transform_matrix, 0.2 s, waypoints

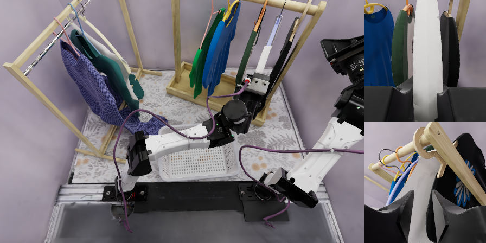R 285 -377 564, 100 1 8, 6 -76 -65, 29. L 271 -200 442, 89 -38 26, -40 -92 3, 9. Camera -191 30 943, 52 2 -86, 0 -100 -2
right matrix: -0.056 0.055 0.997 0.285 -0.650 -0.760 0.006 -0.377 0.758 -0.647 0.078 0.564; gripper: 0.029
left matrix: -0.226 -0.399 0.889 0.271 0.132 -0.916 -0.378 -0.200 0.965 0.032 0.260 0.442; gripper: 0.009

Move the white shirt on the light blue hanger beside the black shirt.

right matrix: -0.055 0.050 0.997 0.285 -0.645 -0.764 0.002 -0.377 0.762 -0.643 0.074 0.564; gripper: 0.030
left matrix: -0.260 -0.402 0.878 0.285 0.125 -0.916 -0.382 -0.212 0.958 0.010 0.288 0.437; gripper: 0.000
